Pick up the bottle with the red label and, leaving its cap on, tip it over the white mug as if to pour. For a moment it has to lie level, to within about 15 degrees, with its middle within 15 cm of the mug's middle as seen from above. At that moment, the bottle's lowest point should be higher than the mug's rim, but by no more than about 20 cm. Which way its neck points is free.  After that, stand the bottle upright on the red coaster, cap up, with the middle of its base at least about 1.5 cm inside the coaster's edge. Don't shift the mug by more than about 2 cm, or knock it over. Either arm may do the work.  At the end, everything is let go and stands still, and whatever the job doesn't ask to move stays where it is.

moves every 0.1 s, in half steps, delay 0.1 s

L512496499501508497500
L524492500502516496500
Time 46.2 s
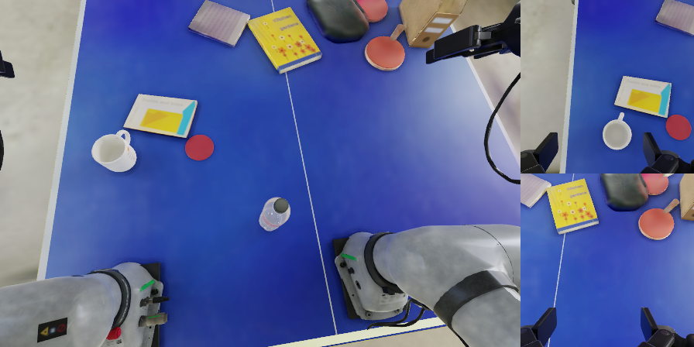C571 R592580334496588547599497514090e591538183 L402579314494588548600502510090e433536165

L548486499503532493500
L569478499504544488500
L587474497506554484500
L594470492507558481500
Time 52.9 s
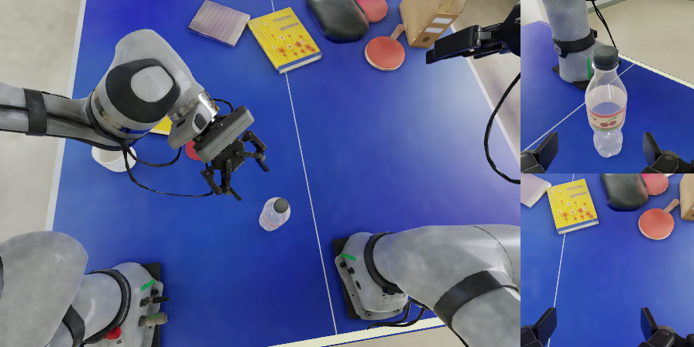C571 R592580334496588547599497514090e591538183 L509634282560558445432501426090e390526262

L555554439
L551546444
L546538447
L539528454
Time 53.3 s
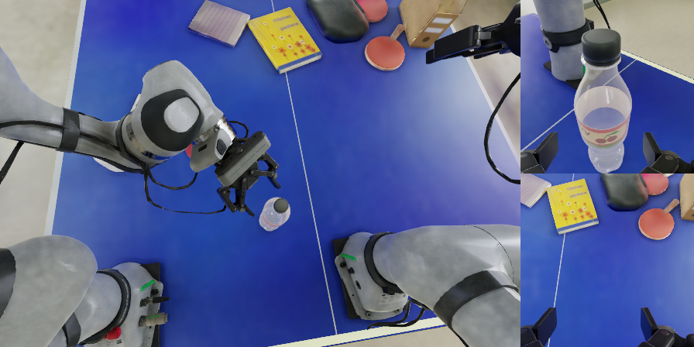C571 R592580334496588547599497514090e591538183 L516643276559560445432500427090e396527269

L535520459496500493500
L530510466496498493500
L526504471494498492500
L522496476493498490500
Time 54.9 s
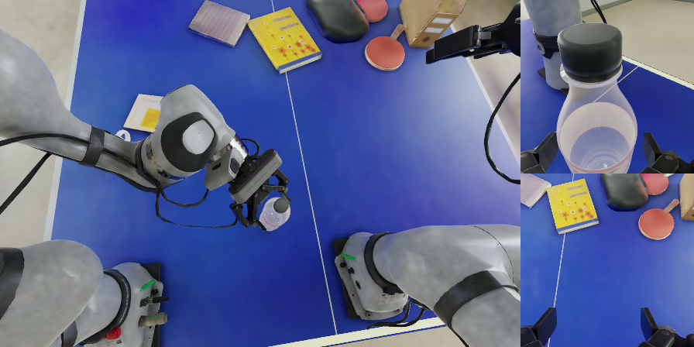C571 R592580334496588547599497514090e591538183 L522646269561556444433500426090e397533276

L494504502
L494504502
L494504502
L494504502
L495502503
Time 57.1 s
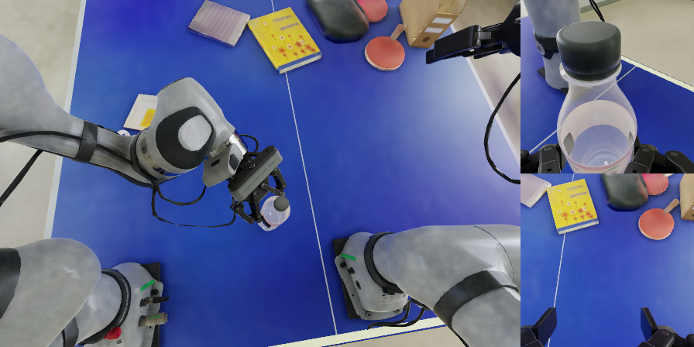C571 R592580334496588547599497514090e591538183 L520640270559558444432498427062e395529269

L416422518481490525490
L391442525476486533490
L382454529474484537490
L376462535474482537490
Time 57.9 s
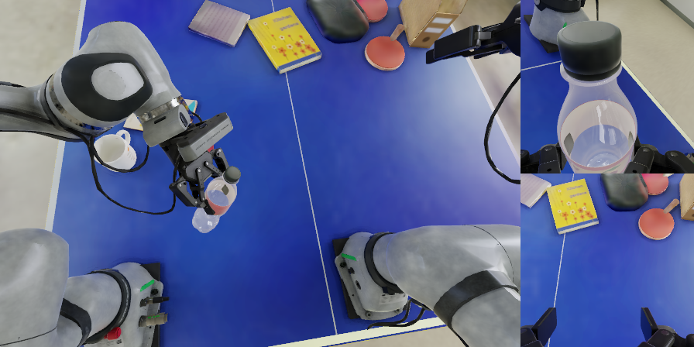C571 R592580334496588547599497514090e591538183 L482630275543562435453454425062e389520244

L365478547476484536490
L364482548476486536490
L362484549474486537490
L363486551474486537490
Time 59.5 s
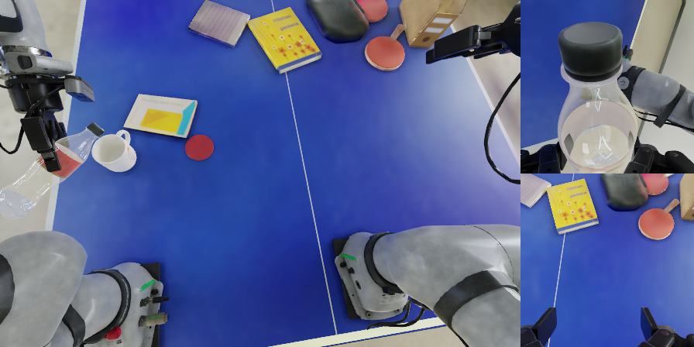C571 R592580334496588547599497514090e591538183 L399626291519547414539416462062e388525257

L480522531484494498490
L495520525489498495490
L505518521492500491490
L511516517495502489490
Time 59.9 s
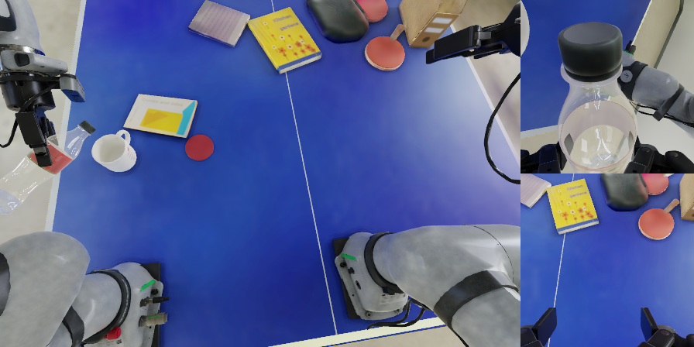C571 R592580334496588547599497514090e591538183 L395627293519544412544416468062e383529260

L513516515497502488490
L513518513497502488490
L513518513497502488490
L512518511497502488490
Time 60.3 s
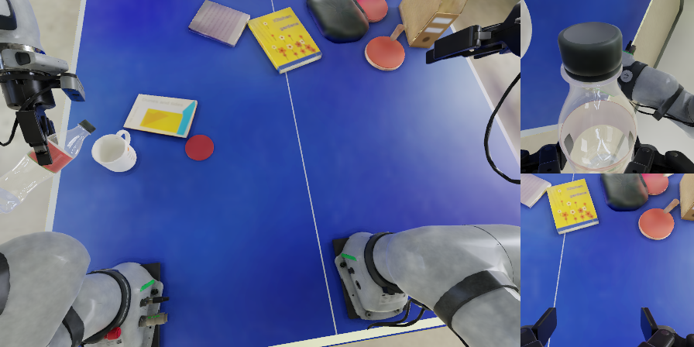C571 R592580334496588547599497514090e591538183 L396627294519543412543416468062e382531261

L511516509495502489490
L508514504496500491490
L504510502498500494490
L500504500
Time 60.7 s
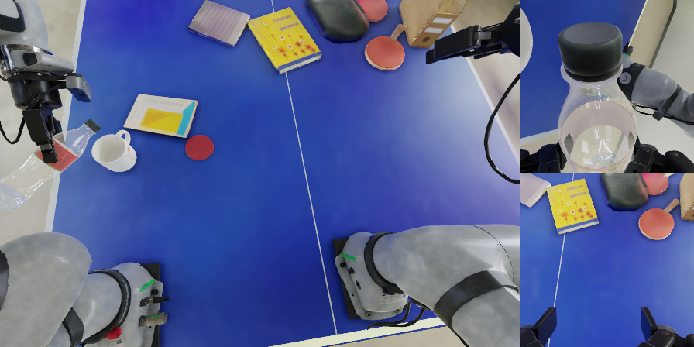C571 R592580334496588547599497514090e591538183 L397629295520541411539413469062e380534263

hold
L498492497
L498492497
L499494496
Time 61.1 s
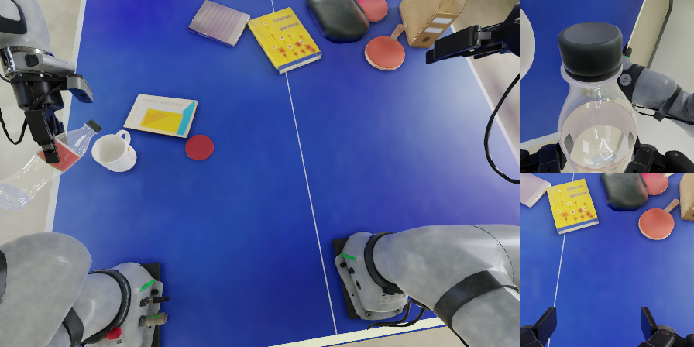C571 R592580334496588547599497514090e591538183 L397630295521540411539413470062e379535264

L499494496
L499494496
L499494496
L498494494
L500498493
L502500492
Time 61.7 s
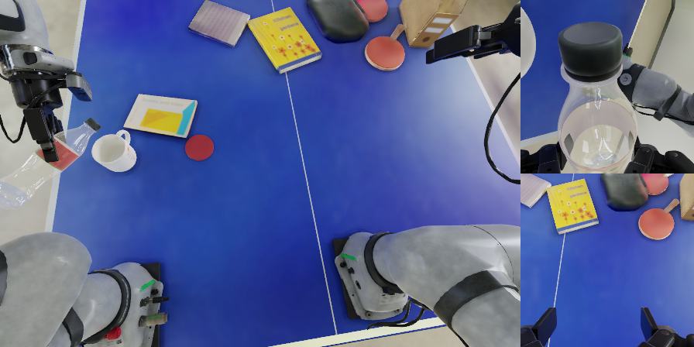C571 R592580334496588547599497514090e591538183 L396629296520541411540414469062e379534263

L503502493
L502504496
L503504501
L502504503
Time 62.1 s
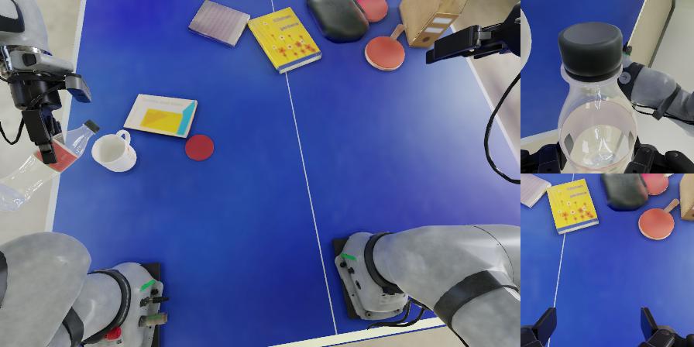C571 R592580334496588547599497514090e591538183 L396629294520541411540414469062e380534263

L502504503
L502504503
L502504503
L502504503
L502502503
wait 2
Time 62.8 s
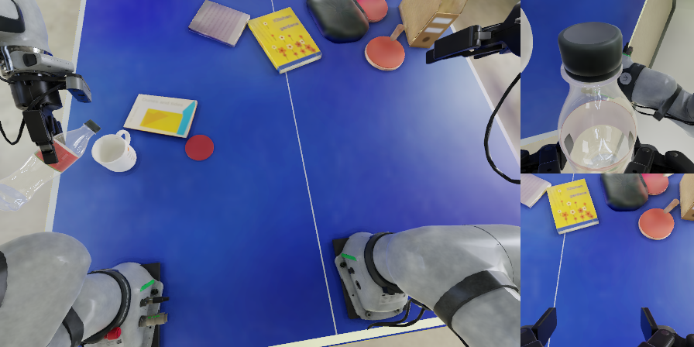C571 R592580334496588547599497514090e591538183 L397629295520541411540414469062e380533263

hold
L511494505504502492490
L520488508507504486490
L540476517517508474490
L558468521521510467490
L570462525526512461490
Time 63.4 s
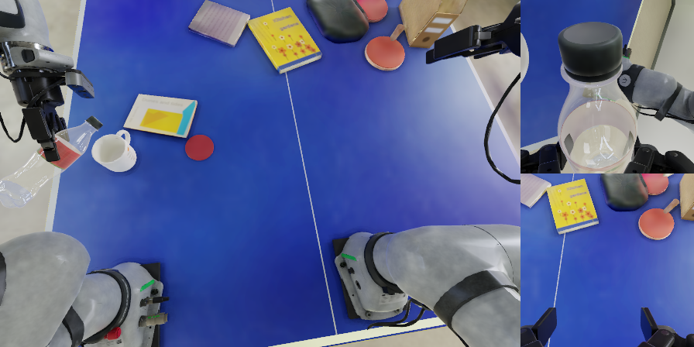C571 R592580334496588547599497514090e591538183 L401627297521545413530413462062e380533261

L573460526527512458490
L576460526527514458490
L576462526527514458490
L579466529527514458490
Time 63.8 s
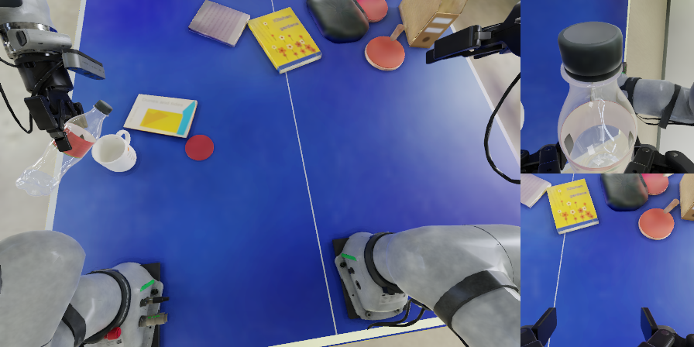C571 R592580334496588547599497514090e591538183 L412621302524553418508415448062e380530258

L581470530527512458490
L583472531528512455490
L584474532528512455490
L587476533526512453490
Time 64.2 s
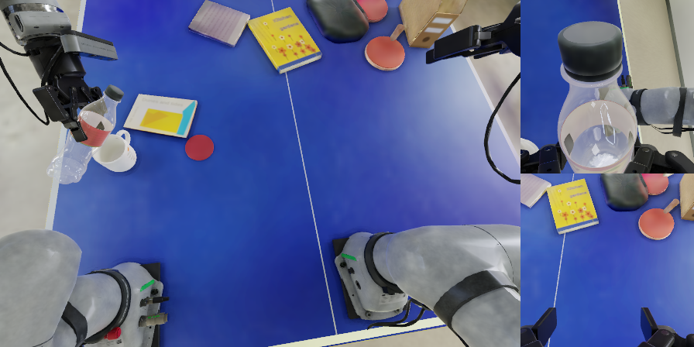C571 R592580334496588547599497514090e591538183 L424617308529560426484426434062e380529255

L591478535525512452490
L595480537526512449490
L598482538525512447490
L599484540524512446490
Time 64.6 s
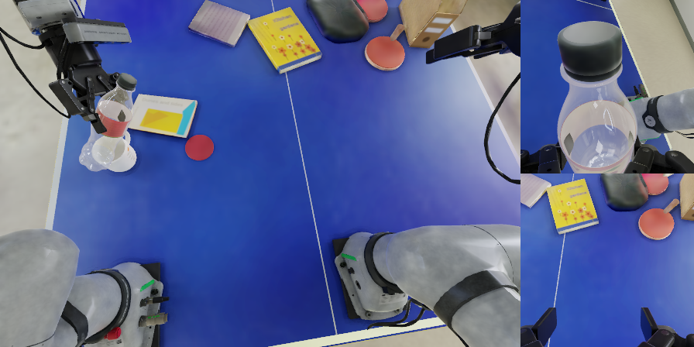C571 R592580334496588547599497514090e591538183 L435615312533565431468440427062e379530255

L601484538523512444490
L601488538521512442490
L602492537521512442490
L602498537521514442490
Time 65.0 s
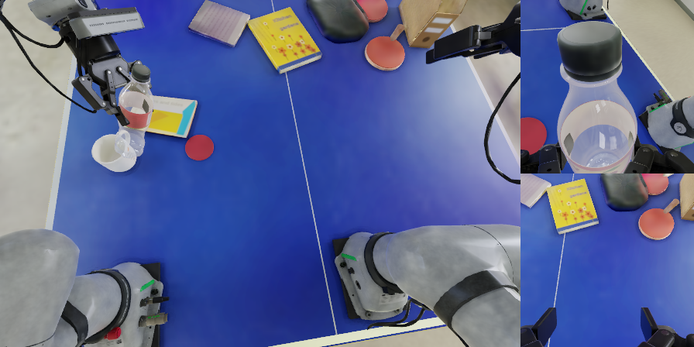C571 R592580334496588547599497514090e591538183 L446615318542566438450459423062e374534256

L603504535523514444490
L597518534523516444490
L592532532524516446490
L576556526519514453490
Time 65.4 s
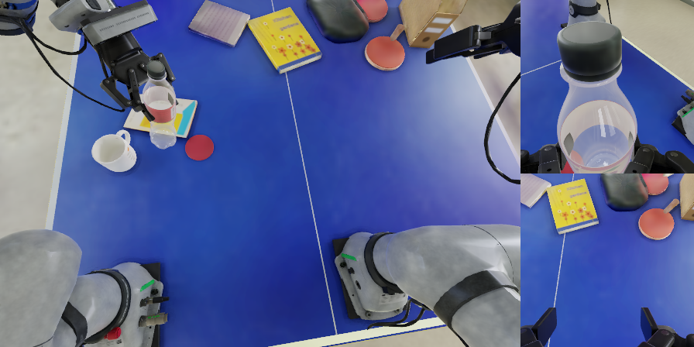C571 R592580334496588547599497514090e591538183 L459617323552564443437483424062e369542260

L562576521513510462490
L552582516508508468490
L541584511502504477490
L534576508499502484490
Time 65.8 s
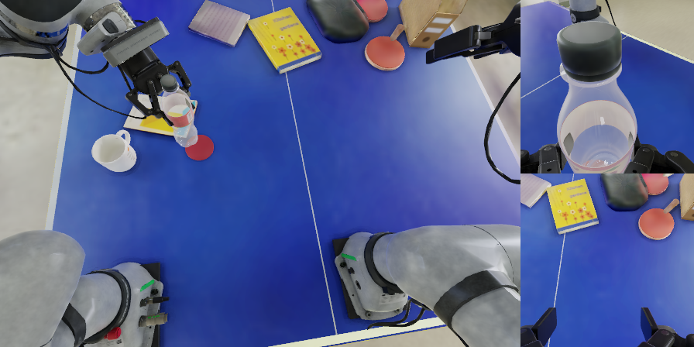C571 R592580334496588547599497514090e591538183 L464628325557561445433497426062e366551265

L529562507498502487490
L525552505498502489490
L522544504499500491490
L518540505498500494490
